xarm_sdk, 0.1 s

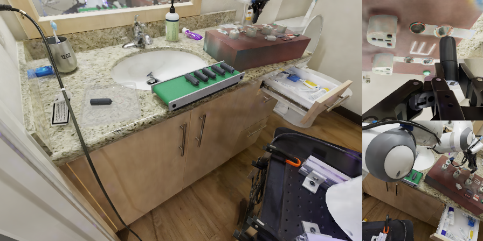R 666 416 166, 59 -27 -76, 45 89 3, 21. Camera -309 314 354, 65 30 -70, 45 -89 4
arm.set_servo_cartesian([666.5, 416.2, 166.4, 177.5, 40.3, 151.5])
arm.set_gripper_position(207)

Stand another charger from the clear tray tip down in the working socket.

arm.set_servo_cartesian([677.2, 411.6, 156.5, 181.0, 44.2, 155.2])
arm.set_gripper_position(2)
